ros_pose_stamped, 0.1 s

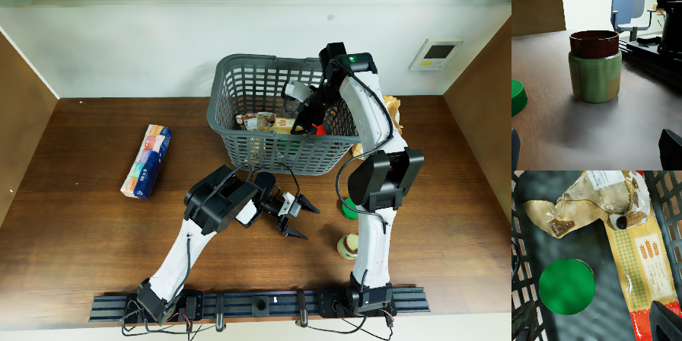R 479 -120 196, 18 43 -89, 94 -33 3, 80. L 210 -155 42, -49 -87 -5, -87 49 2, 88. Camera -18 27 802, 48 -2 -88, -2 -100 2
right_pose: {position: {x: 0.4791, y: -0.1202, z: 0.1963}, orientation: {x: -0.789, y: -0.567, z: -0.202, w: 0.125}}
right_gripper: {position: 0.0797}
left_pose: {position: {x: 0.2104, y: -0.1552, z: 0.0418}, orientation: {x: 0.373, y: -0.621, z: 0.343, w: 0.598}}
left_gripper: {position: 0.0880}

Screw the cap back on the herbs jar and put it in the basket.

right_pose: {position: {x: 0.4803, y: -0.1222, z: 0.1963}, orientation: {x: -0.788, y: -0.567, z: -0.203, w: 0.125}}
left_pose: {position: {x: 0.2089, y: -0.1578, z: 0.0416}, orientation: {x: 0.376, y: -0.620, z: 0.344, w: 0.597}}
left_gripper: {position: 0.0882}
